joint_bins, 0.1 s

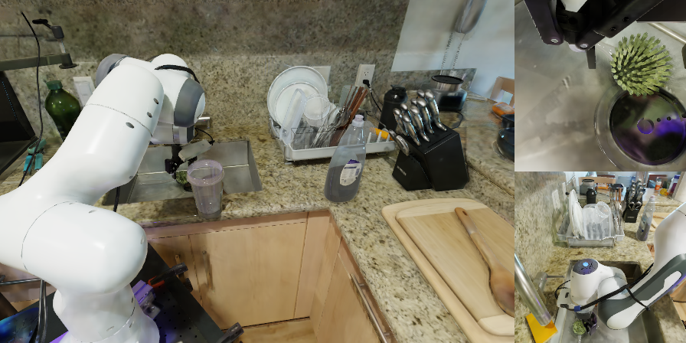R joints 27 56 24 -89 -22 144 -39, 466 537 47, -3 13 -99, 99 11 -2, 83. Camera 9 -397 739, 57 59 -57, 72 -70 0

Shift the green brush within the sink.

128 129 128 128 128 129 128 240
